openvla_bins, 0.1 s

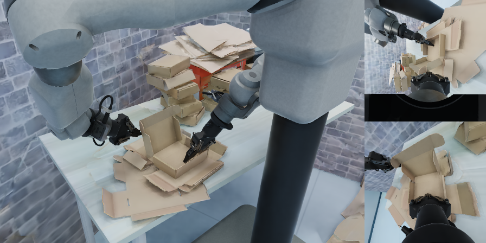R 10 125 960, -58 72 38, 60 6 80, 0. L -131 39 955, 52 15 84, -38 92 7, 0. Camera 606, 0 -87 -50

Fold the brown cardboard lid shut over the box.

128 128 128 128 128 128 0 133 129 124 127 129 127 0
